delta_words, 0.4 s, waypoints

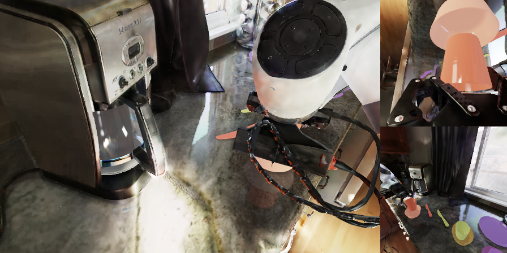R 205 306 438, 33 69 65, -90 1 44, 75. Camera 424, 1 60 80, 100 -1 0

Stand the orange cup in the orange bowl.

R left 2 down 47 near 1 tipnear 1 cw 1 tipright 1 close 40
